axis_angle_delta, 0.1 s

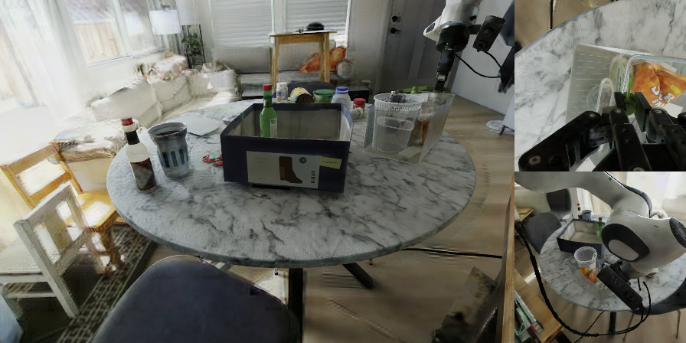R 374 -377 141, -6 51 -86, -12 85 52, 16. Camera 245 569 339, 59 -64 -49, -76 -65 -6

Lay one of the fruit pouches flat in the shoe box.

position: 0.0 0.0 2.7; rotation: 0.20 0.81 -0.54 0.2; gripper: 0.0
